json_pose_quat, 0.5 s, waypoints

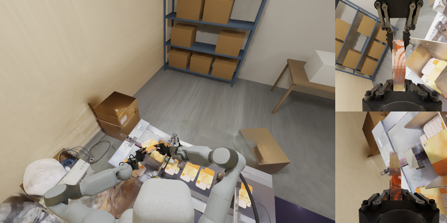R 575 93 304, 43 75 -51, -49 -29 -82, 24. L 560 157 290, 86 -32 -40, -49 -29 -82, 24. Camera -58 -47 1362, 70 4 -71, 8 -100 1
{"right": {"position": [0.575, 0.093, 0.304], "rotation": [0.491, -0.800, 0.341, -0.057], "gripper": 0.024}, "left": {"position": [0.560, 0.157, 0.290], "rotation": [0.202, -0.619, 0.563, -0.509], "gripper": 0.024}}

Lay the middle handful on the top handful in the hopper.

{"right": {"position": [0.567, 0.081, 0.314], "rotation": [0.489, -0.801, 0.341, -0.057], "gripper": 0.050}, "left": {"position": [0.560, 0.157, 0.291], "rotation": [0.202, -0.620, 0.563, -0.509], "gripper": 0.000}}
